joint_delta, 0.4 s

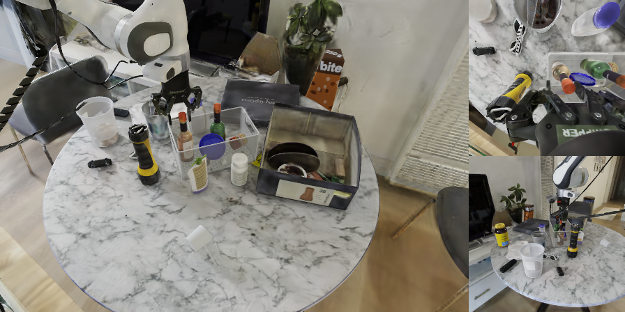R joints 33 32 -28 -106 20 134 119, 630 90 171, -2 0 -100, 83 -56 -2, 54. Camera 133 -467 742, 58 41 -70, 60 -80 2

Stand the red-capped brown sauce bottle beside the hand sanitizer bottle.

R489515509510507517492499
